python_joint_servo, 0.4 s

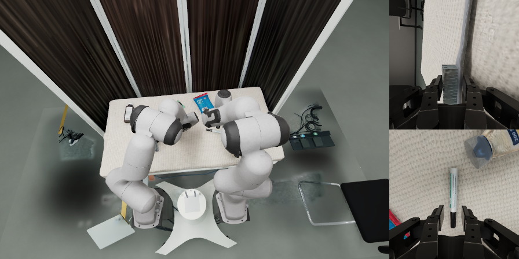R joints -11 2 16 -149 -1 151 67, 437 -211 109, 0 0 -100, -96 27 0, 27. L joints -38 36 10 -124 36 106 -119, 387 213 33, -23 85 -47, 18 -43 -88, 30. Camera -180 -47 1235, 47 0 -89, -5 -100 -2
right.servo_j([-0.185, 0.038, 0.271, -2.602, -0.022, 2.639, 1.167])
right.gripper.move(0.027)
left.servo_j([-0.670, 0.636, 0.179, -2.156, 0.627, 1.852, -2.083])
left.gripper.move(0.030)

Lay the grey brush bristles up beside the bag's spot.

right.servo_j([-0.236, 0.208, 0.253, -2.345, 0.178, 2.426, 1.142])
right.gripper.move(0.059)
left.servo_j([-0.674, 0.635, 0.175, -2.145, 0.620, 1.836, -2.077])
left.gripper.move(0.040)
